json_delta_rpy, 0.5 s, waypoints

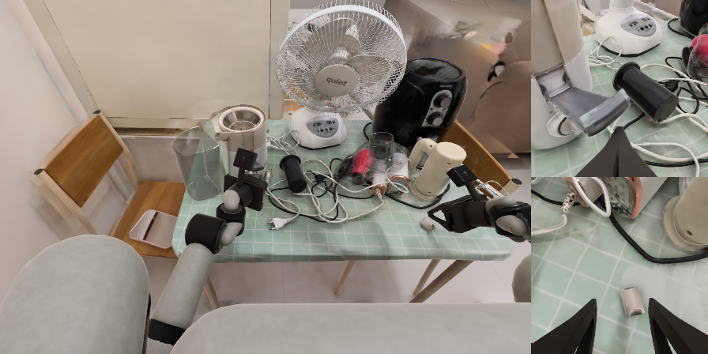R 465 -390 85, 60 21 -77, 33 -94 0, 41. L 536 72 137, 84 -43 -32, -45 -89 3, 0. Base. Camera 63 59 632, 70 0 -72, -1 -100 0

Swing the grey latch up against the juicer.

{"right": {"position": {"x": 0.2, "y": 0.5, "z": -0.3}, "rotation": {"roll": 0.0, "pitch": 0.1, "yaw": -0.1}}, "left": {"position": {"x": -2.0, "y": -2.0, "z": -4.0}}, "base": {"forward": 0.2, "left": 0.0, "turn_left": 0.0}}
